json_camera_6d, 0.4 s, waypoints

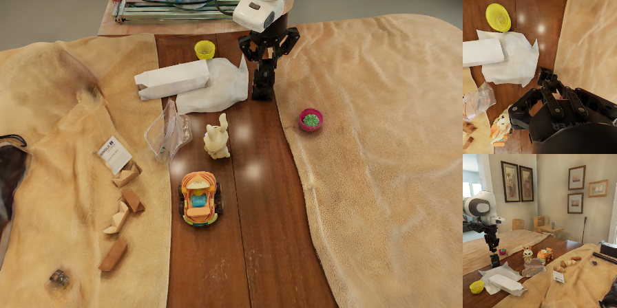R 86 -219 750, 5 44 90, 98 -18 3, 32. Camera 685, -1 -45 -89
{"arm": {"position": [0.086, -0.219, 0.750], "rotation": [-0.180, -0.878, 0.444, 0.982, -0.185, 0.034], "gripper": 0.032}}

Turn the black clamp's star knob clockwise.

{"arm": {"position": [0.084, -0.217, 0.757], "rotation": [0.523, -0.778, 0.349, 0.851, 0.450, -0.271], "gripper": 0.000}}
